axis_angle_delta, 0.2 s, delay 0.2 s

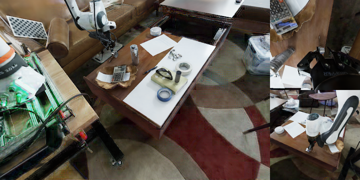R 522 286 106, 0 -1 -100, -28 96 -1, 39. Camera 159 -586 726, 32 53 -79, 77 -62 -10

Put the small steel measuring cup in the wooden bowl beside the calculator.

position: 0.2 0.0 -3.2; rotation: -0.22 0.85 -0.47 0.1; gripper: 3.9
